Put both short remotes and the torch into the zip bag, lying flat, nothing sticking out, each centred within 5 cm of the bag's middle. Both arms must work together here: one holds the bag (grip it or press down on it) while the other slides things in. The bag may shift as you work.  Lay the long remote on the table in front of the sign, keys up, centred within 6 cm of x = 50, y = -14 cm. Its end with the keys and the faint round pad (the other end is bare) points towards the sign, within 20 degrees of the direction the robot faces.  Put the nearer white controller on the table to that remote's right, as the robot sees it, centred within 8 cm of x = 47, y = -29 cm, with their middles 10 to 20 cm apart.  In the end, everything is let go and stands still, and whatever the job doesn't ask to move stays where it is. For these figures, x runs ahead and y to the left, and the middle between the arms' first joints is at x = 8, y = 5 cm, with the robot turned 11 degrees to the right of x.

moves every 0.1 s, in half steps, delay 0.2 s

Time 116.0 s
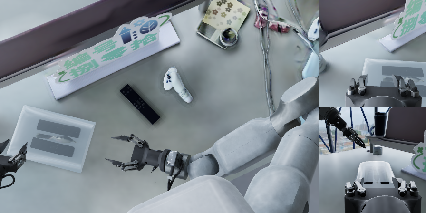C575 R458803299407527524525500597069e597730314 L391799303513570570598500482059e390730166

hold
hold
hold
hold
hold
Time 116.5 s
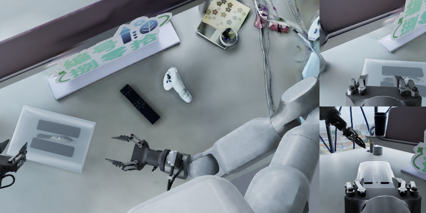C575 R458803299407527524525500597069e597730314 L391799303513570570598500482059e390730166

hold
hold
hold
hold
hold
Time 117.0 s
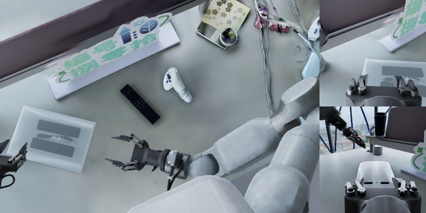C575 R458803299407527524525500597069e597730314 L391799303513570570598500482059e390730166

done
